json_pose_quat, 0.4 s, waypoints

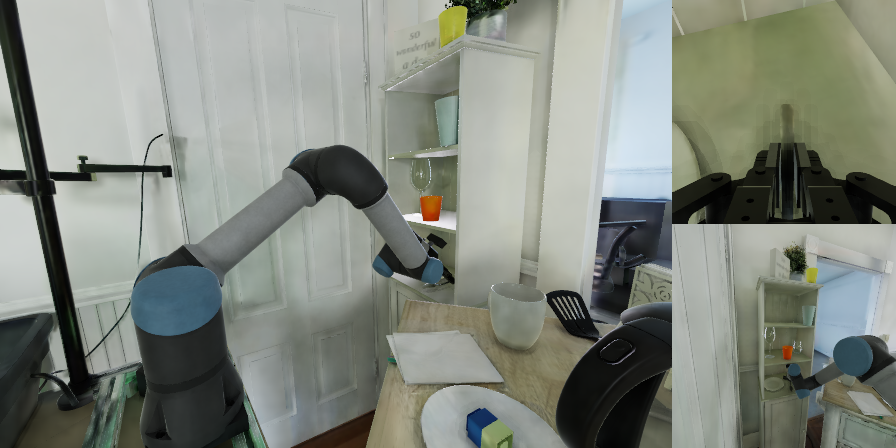R 840 123 39, 64 -32 -70, -45 -89 0, 8. Camera 7 -458 434, 51 84 -18, 85 -53 -4
{"arm": {"position": [0.840, 0.123, 0.039], "rotation": [0.088, 0.897, -0.212, 0.378], "gripper": 0.008}}

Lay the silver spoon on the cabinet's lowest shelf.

{"arm": {"position": [0.844, 0.121, 0.033], "gripper": 0.000}}
